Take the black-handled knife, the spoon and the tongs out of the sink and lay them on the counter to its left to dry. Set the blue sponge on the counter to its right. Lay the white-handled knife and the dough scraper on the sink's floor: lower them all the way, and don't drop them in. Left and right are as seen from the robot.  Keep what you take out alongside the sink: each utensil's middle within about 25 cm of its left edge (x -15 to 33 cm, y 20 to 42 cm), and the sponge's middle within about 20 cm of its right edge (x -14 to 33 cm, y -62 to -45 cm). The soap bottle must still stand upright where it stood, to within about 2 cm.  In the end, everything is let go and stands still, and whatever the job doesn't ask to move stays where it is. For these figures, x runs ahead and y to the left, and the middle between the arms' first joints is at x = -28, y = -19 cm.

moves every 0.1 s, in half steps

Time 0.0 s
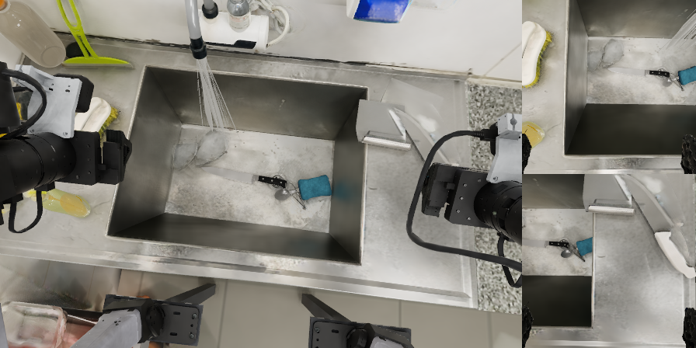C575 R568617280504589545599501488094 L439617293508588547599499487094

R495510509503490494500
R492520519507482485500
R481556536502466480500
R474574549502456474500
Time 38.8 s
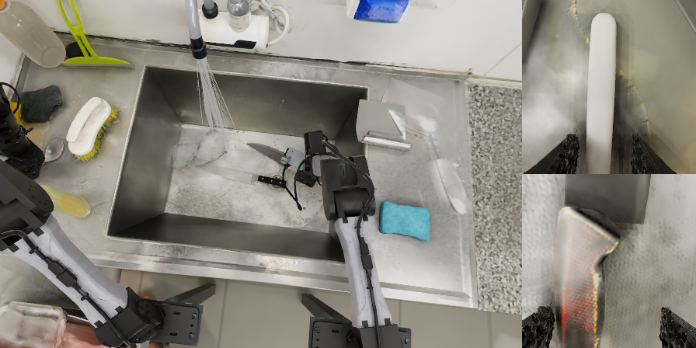C575 R536781329499598520542482589067 L363689302479591465423506564035

R499416506 L509420491492506501500
R498398504504500496500 L506412499490510503500
R491366495505498489505 L512392547497532516540
R483344490507494485505 L520382587501554530540
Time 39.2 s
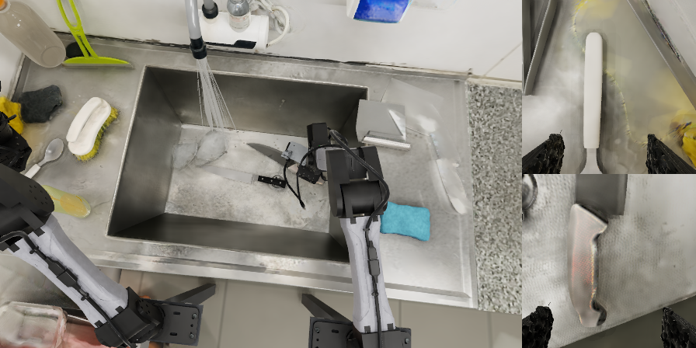C575 R537762328499598520542482589070 L362675307473591470426500567063

R480328480504490480500 L546400610495576535528
R476322474502486478500 L561414621493588535507
R481324466496482476500 L572426602491592531500
R494330452488480477500 L568430590493592531500
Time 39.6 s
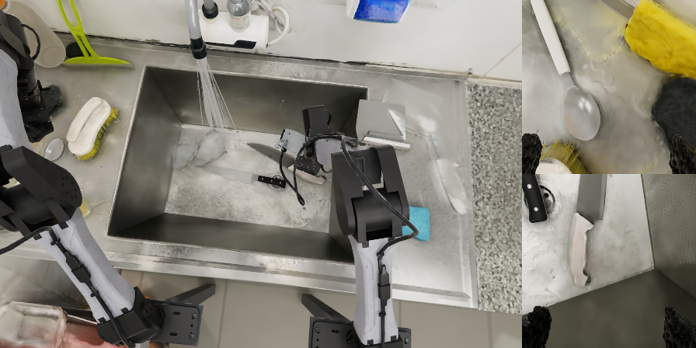C575 R532730328502596526534475591071 L376665324454588484461497592080

R511334445484478479500 L577440569493592529500
R524338438480478482500 L584448561495592529500
R542342430479478486500 L593464548494594527500
R556348429477478490500 L601470547496594524500
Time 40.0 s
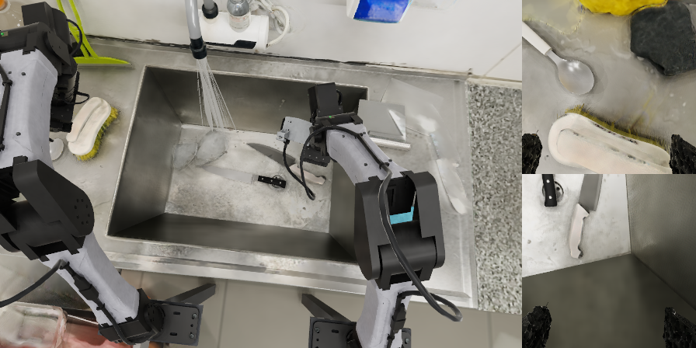C575 R533699324502596527523473594071 L393661327447585500506504600080

R586358426473482494500 L604482543496596524500
R604364430470484501500 L606488541498594524500
R615390439462486505500 L608504538498594522500
R617416441455488508500 L610512540500594520500
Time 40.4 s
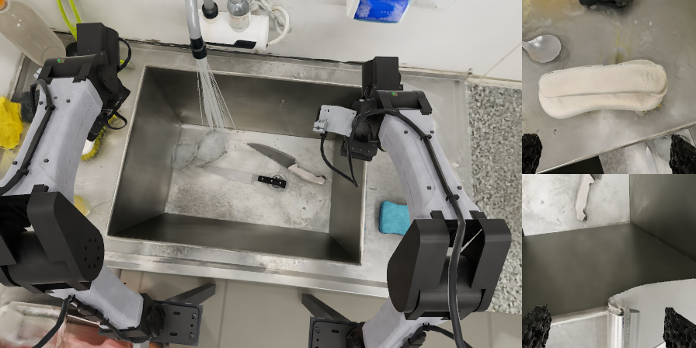C575 R552675320502598521519479596071 L412663327447583518551513585080

R605448460452490506500 L610528540502594518500
R592476476452490504500 L612540538501596514500
R564540494456492502500 L614568536499598510500
R542584500462494501500 L616590536495598509500
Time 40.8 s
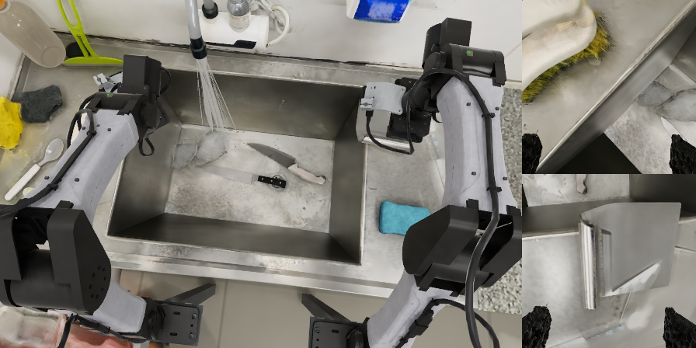C575 R569666324502599512519488597071 L428675326456584532582523552080

R517600486468496503500 L618594533497598506500
R504596482474496502500 L620590535499600506500
R500568482480498502500 L619596531498600504500
R501554490486498499500 L621606525496600504500
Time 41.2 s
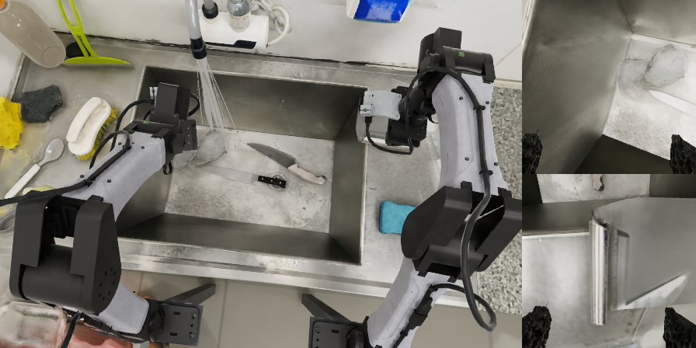C575 R570673322500600504517496598071 L444689325472587541596527508080

R502548496488500499500 L620614519496600504500
R502548496488500499500 L620616515496602504500
R501548494488500499500 L620616511496602502500
R501548494488500499500 L619616507496602500500
